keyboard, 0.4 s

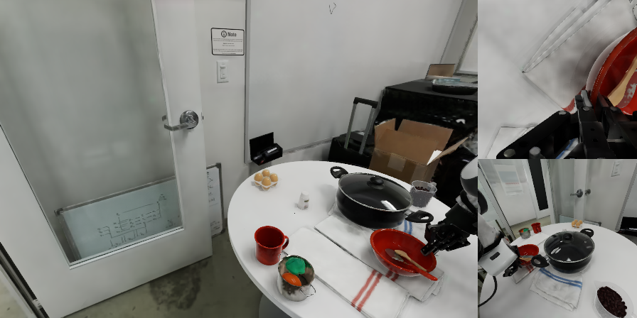R 545 541 471, -37 93 1, -93 -37 6, 4. Camera 603, 0 46 89, 100 0 0

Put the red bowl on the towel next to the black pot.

> x4
